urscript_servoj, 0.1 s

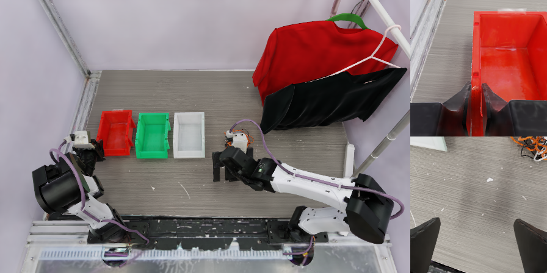R joints 57 72 42 -23 21 42, 196 -71 90, 60 28 -75, 21 -96 -18, 89. L joints 34 92 9 74 33 3, 323 414 77, 99 2 -13, 2 -100 4, 10. Camera -165 2 961, 50 0 -87, 0 -100 -1
servoj([0.9867, 1.2586, 0.7268, -0.4029, 0.3647, 0.7256]) # right
rq_move(0) # right
servoj([0.5982, 1.6118, 0.1546, 1.2932, 0.5694, 0.0569]) # left
rq_move(226) # left

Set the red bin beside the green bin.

servoj([0.6087, 1.6887, 0.0976, 1.4872, 0.5985, 0.0552]) # left
rq_move(255) # left
